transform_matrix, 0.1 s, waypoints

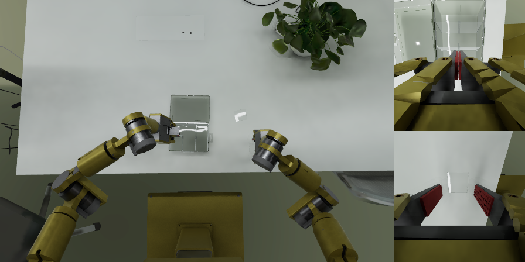R 441 -246 44, 1 1 -100, -100 0 -1, 59. L 490 66 88, 0 -29 -96, -100 5 -1, 1. Camera 323 -14 1356, 14 0 -99, -1 -100 0
right matrix: 0.000 -1.000 0.011 0.441 -1.000 0.000 0.007 -0.246 -0.007 -0.011 -1.000 0.044; gripper: 0.059
left matrix: -0.051 -0.999 0.000 0.490 -0.957 0.049 -0.287 0.066 0.287 -0.014 -0.958 0.088; gripper: 0.001

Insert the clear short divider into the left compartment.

right matrix: -0.004 -1.000 0.012 0.441 -1.000 0.004 0.006 -0.246 -0.006 -0.012 -1.000 0.044; gripper: 0.061
left matrix: -0.049 -0.999 -0.003 0.490 -0.955 0.047 -0.293 0.068 0.292 -0.011 -0.956 0.085; gripper: 0.000
